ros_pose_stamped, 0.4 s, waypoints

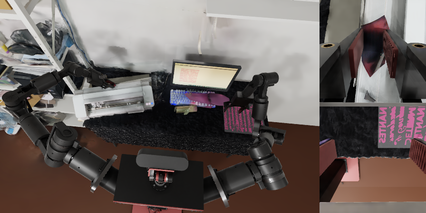R 446 -431 213, 2 1 -100, 0 -100 -1, 86. L 590 398 187, 29 -43 -86, -93 -33 -15, 23. Camera -160 6 1352, 46 3 -89, 9 -100 2
right_pose: {position: {x: 0.4457, y: -0.4306, z: 0.2135}, orientation: {x: -1.000, y: 0.001, z: -0.008, w: 0.005}}
right_gripper: {position: 0.0856}
left_pose: {position: {x: 0.5905, y: 0.3975, z: 0.1874}, orientation: {x: 0.776, y: -0.571, z: 0.251, w: 0.091}}
left_gripper: {position: 0.0235}

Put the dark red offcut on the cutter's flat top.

left_pose: {position: {x: 0.5907, y: 0.3988, z: 0.1823}, orientation: {x: 0.773, y: -0.575, z: 0.251, w: 0.092}}
left_gripper: {position: 0.0203}
